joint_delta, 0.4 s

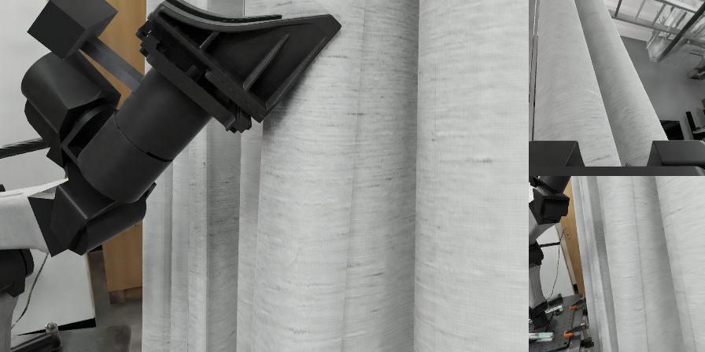R joints -41 109 127 33 -20 27, 425 -262 672, 67 -12 73, -13 -99 -5, 16. Camera 321 -607 708, 17 91 -38, 98 -18 0

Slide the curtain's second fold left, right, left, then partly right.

R505492489471496482484
